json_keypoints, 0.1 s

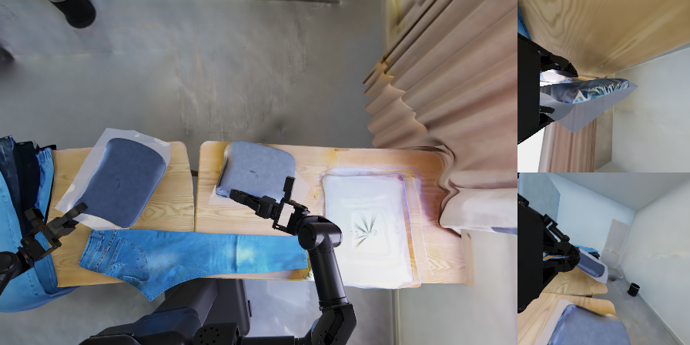R 433 -333 271, 51 85 -15, 19 -28 -94, 0. L 487 237 135, 52 -84 -14, 7 -12 99, 49. Camera 385 -412 1196, 12 -2 -99, -17 -99 0
{"right": {"points": [372.1, -434.7, 289.3, 430.9, -330.0, 280.1, 434.7, -335.7, 261.3]}, "left": {"points": [424.8, 338.4, 151.8, 489.3, 232.8, 168.9, 484.3, 241.3, 100.4]}}

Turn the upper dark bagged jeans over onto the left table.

{"right": {"points": [368.6, -454.9, 285.2, 438.0, -357.6, 270.6, 441.7, -365.0, 252.4]}, "left": {"points": [425.6, 343.2, 124.3, 492.9, 243.0, 118.5, 490.3, 246.6, 91.6]}}
